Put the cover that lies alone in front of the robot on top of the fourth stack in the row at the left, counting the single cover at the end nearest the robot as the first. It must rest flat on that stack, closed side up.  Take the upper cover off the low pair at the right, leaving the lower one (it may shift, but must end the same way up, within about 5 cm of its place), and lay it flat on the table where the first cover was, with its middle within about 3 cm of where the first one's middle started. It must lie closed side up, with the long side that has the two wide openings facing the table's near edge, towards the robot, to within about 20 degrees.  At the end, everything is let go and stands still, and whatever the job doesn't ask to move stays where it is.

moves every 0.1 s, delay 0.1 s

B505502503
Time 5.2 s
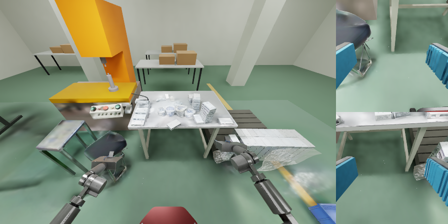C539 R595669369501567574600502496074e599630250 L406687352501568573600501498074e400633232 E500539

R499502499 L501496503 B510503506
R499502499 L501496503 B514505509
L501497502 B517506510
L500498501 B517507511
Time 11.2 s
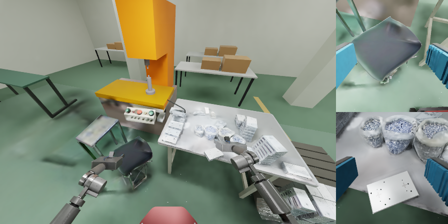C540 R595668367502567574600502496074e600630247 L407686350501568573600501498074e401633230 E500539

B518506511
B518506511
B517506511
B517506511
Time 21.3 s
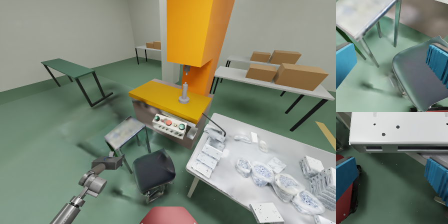C539 R635709261498584555600500504074e657584223 L406686351501568573600501498074e401632230 E500539

hold
hold
hold
R500500501500499500460
R499501503500499500460
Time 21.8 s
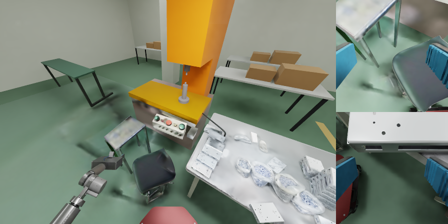C539 R635709261497584555600500504053e657584223 L406686351501568573600501498074e401632230 E500539

R499502504500500500480
R500502503500500500493
R500502503
R500502503
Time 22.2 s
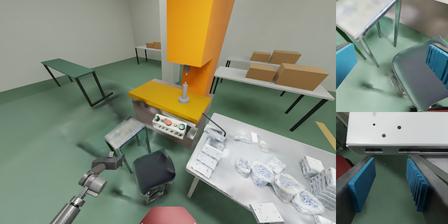C539 R635710262498584555600500504033e657585224 L406686351501568573600501498074e401632230 E500539

R500501502
R500501503
R500502503
R500502502
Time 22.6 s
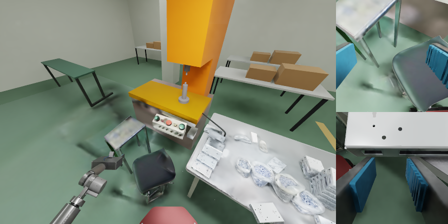C539 R635711263497584555600500505033e657585224 L406686351501568573600501498074e401632230 E500539

R500501502
R500501503
R500501503
hold
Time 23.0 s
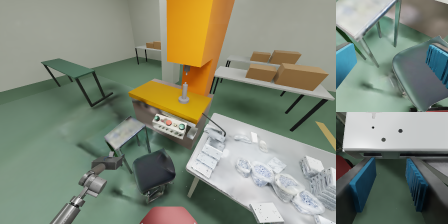C539 R634711264497584555600500505033e657586224 L406686351501568573600501498074e401632230 E500539

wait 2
R500500501
R499501502
R499501503
R500501504
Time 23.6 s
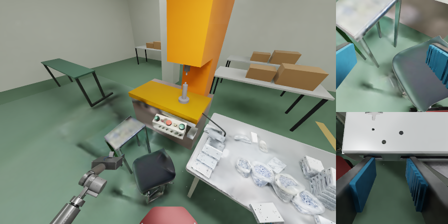C539 R634711265497584554600500505033e656586224 L406686351501568573600501498074e401632230 E500539

R500501503
hold
R500500500500500500467
R500499500500500500467
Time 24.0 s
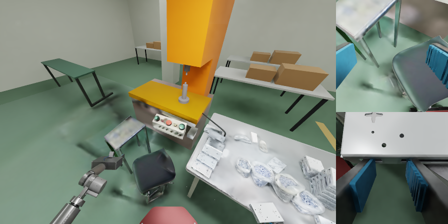C539 R634712266497584555600500505019e656586225 L406686351501568573600501498074e401632230 E500539

R500499501500500500482
R500500501500500500482
R500500500500500500482
R500498500
R500496500
R499493502
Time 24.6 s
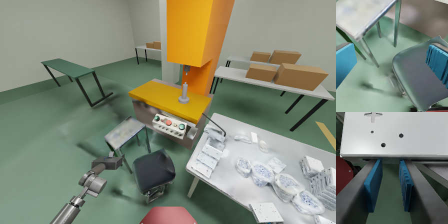C539 R634711266497584554600500505018e657586225 L406686351501568573600501498074e401632230 E500539

R498490504
R497489505
R497489505
R497489505
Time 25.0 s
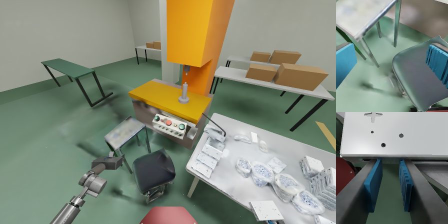C539 R633707268497584554600500505018e658583224 L406686351501568573600501498074e401632230 E500539

R498489505
R497489506
R497490505
R498490505
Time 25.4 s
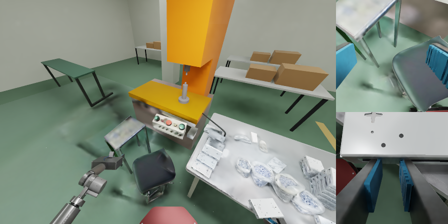C539 R631702270497584554600500505018e659579224 L406686351501568573600501498074e401632230 E500539

R498489505
R497489505
R497489506
R497489506
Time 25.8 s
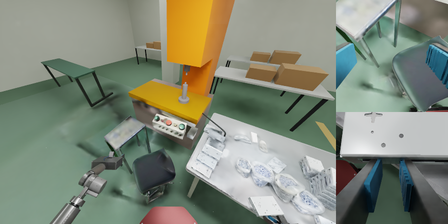C539 R630698272497584554600500505018e660576224 L406686351501568573600501498074e401632230 E500539

R497489505
R498490505
R498489506
R498493504
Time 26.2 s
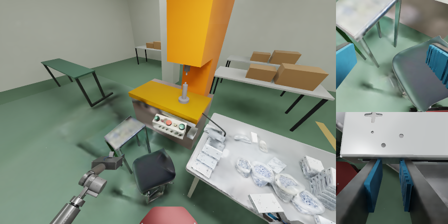C539 R629694274497584554600500505018e661573224 L406686351501568573600501498074e401632230 E500539

R500498501
hold
hold
R500500506501500500490e499503501
R501501521504501499490e498510502
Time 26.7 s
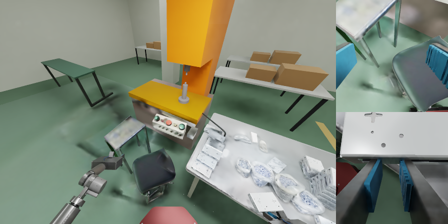C539 R629693275497584555600500505018e660574224 L406686351501568573600501498074e401632230 E500539

R503502541509502497490e495520505
R503500560512504496490e492529509
R503496577515506495490e488536513
R504491589517509495490e483542518
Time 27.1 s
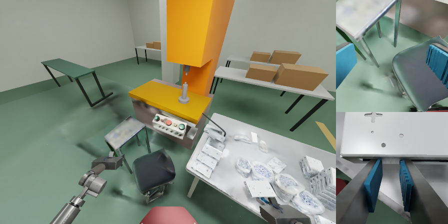C539 R631693298506573568600493499018e657584228 L406686351501568573600501498074e401632230 E500539

R505486595517512495490e478545524
R506481597516514496490e472545530
R504476594514517497490e466543536
R501474586512519499490e460540541
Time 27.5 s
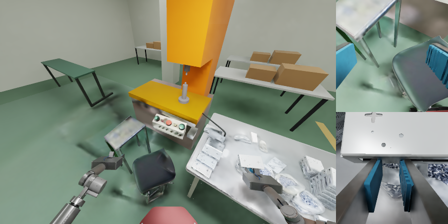C539 R634686338526555579596488476018e645602240 L406686351501568573600501498074e401632230 E500539

R495476576508519502490e454534545
R489481565503519504490e450527547
R479487554499518507490e446520548
R467493542495515509490e444512547
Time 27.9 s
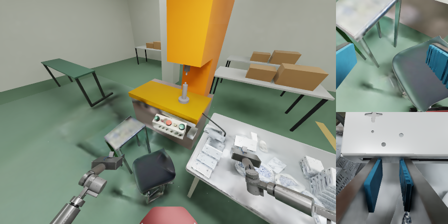C539 R631678366545553572586494450018e626613258 L406686351501568573600501498074e401632230 E500539

R455498531492512511490e444504544
R445502522490509513490e445497539
R438504514488505513490e448493534
R436504507488502512490e453490528
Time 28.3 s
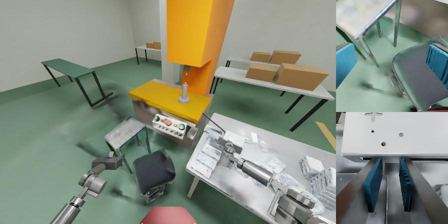C539 R610679375544570556579498439018e604614274 L406686351501568573600501498074e401632230 E500539

R439503502489500511490e459488522
R446501499490498510490e467489516
R459500497493498507490e476491511
R475500498496499504490e486494506
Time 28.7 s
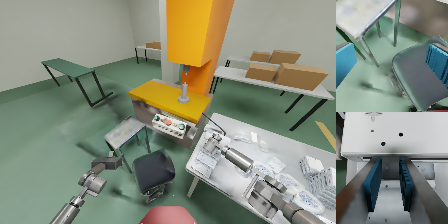C539 R588680375533583545580501440018e590611281 L406686351501568573600501498074e401632230 E500539

R491500499e494497503
hold
hold
hold
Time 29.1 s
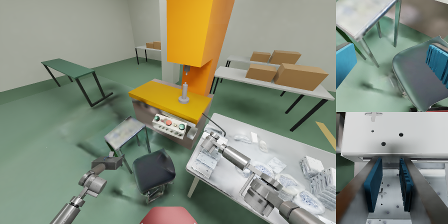C539 R586680374532584544580501441018e587610283 L406686351501568573600501498074e401632230 E500539

hold
R500502501
R500506500
R500508500
R500508500
R500507500
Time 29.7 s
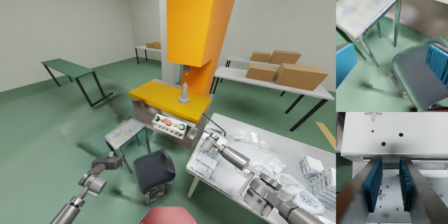C539 R586683375532584544580501441018e586610283 L406686351501568573600501498074e401632230 E500539

R500505500
R499505500
R500505500
R500505500
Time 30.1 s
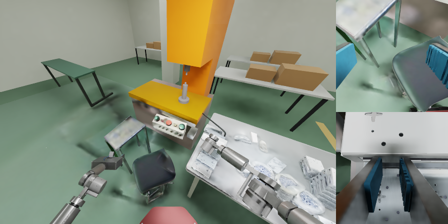C539 R586685375532584544580501441018e585610282 L406686351501568573600501498074e401632230 E500539

R500505500
R500504500
R500503500
R500503499
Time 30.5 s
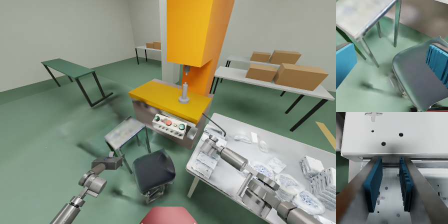C539 R586687375532584544580501441018e585610282 L406686351501568573600501498074e401632230 E500539

R499503500
R500504500
R500504500
R500504500
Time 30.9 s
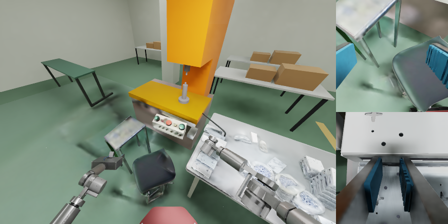C539 R586689374532584544580500441018e584610282 L406686351501568573600501498074e401632230 E500539

R500504500
R500503500
R499502500
R499503500
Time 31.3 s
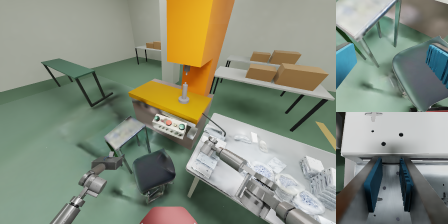C539 R586690374532584544580500441018e583610282 L406686351501568573600501498074e401632230 E500539

hold
Re504498502
Re505499501
hold
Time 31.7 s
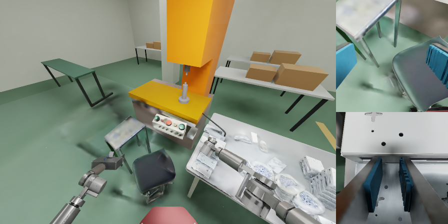C539 R586691374532584544581500441018e583609283 L406686351501568573600501498074e401632230 E500539

hold
hold
hold
hold
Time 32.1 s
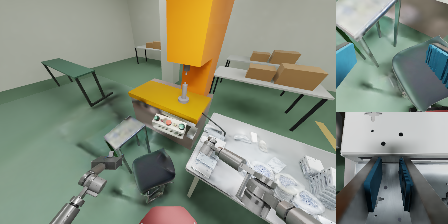C539 R586691374532584544581500441018e583609283 L406686351501568573600501498074e401632230 E500539

R500500500500500500515
R500500500500500500515
R501500500500500500508
hold
hold
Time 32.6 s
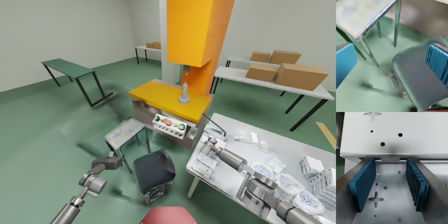C539 R586691374532584544580500441033e584609283 L406686351501568573600501498074e401632230 E500539

hold
R497497496
R495495492
R497492493
R499489494
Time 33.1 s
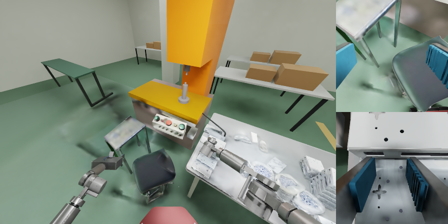C539 R584688373532584544581501441033e586610282 L406686351501568573600501498074e401632230 E500539

R499488495
R500489494
R500489494
R500489495
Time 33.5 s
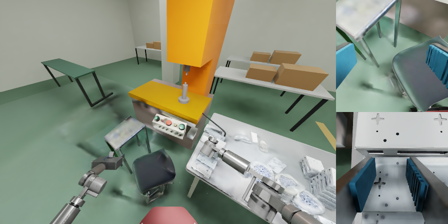C539 R583683370532584544581501441033e589612280 L406686351501568573600501498074e401632230 E500539

R500489495
R500488494
R500488494
R500489495
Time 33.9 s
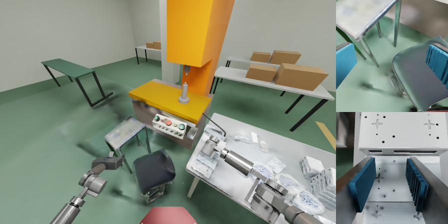C539 R583678368532584544581501441033e592613279 L406686351501568573600501498074e401632230 E500539

R500494497
R500498499
hold
hold
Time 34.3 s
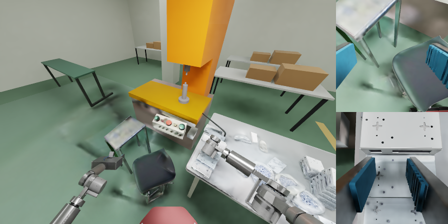C539 R583677367532584544581501441033e593613279 L406686351501568573600501498074e401632230 E500539

hold
R503500499e501501499
R509501497500503501500e503502497
R517503494500506503500e505504494
R526504491500509504500e508507491
R536505487499512504500e510508488
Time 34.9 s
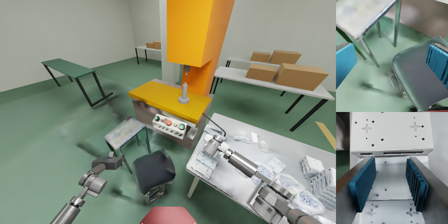C539 R590678365532585542576504435033e595615276 L406686351501568573600501498074e401632230 E500539

R546506482499515504500e512510486
R555507476500518504500e514511482
R563509470500520504500e515512479
R570509463499522503500e515512477
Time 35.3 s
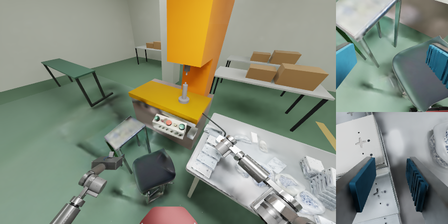C539 R612681356536587533556507418033e601619269 L406686351501568573600501498074e401632230 E500539

R576508454499524503500e515511476
R580508445499526502500e515511473
R582507437498527500500e515509473
R580505429498527499500e514508473
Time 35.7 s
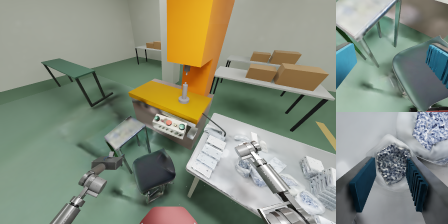C539 R646684334543589516522507403033e607624258 L406686351501568573600501498074e401632230 E500539

R576502423498527498500e513507472
R570500418497526497500e512506473
R563497417497525497500e511504475
R554494418497523497500e510503476
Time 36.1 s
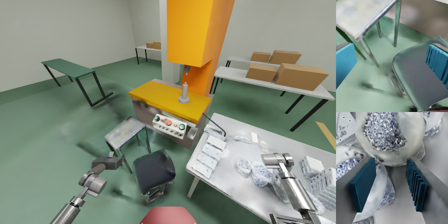C539 R676684300548588495484503401033e612627247 L406686351501568573600501498074e401632230 E500539

R544493423497521497500e508502479
R535492432497518497500e507501482
R526492444498515497500e505500486
R518494459498511498500e503500489
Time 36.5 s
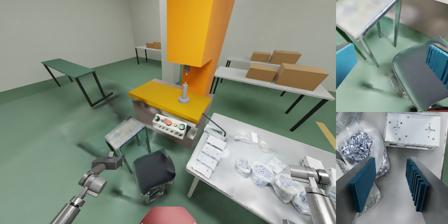C539 R691681272548585479458501409033e615627240 L406686351501568573600501498074e401632230 E500539

R509497476499506499500e502500494
R503498491e500500497
R501499498
hold
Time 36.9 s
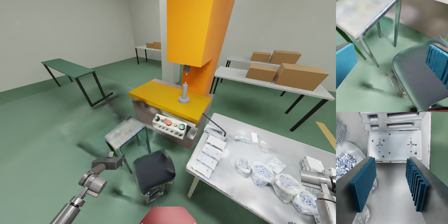C539 R694680265548584475453501412033e616627238 L406686351501568573600501498074e401632230 E500539

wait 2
R501504501e500500501
R505513502499500499500e501499503
R510525504e503498505
R511535505e504498507
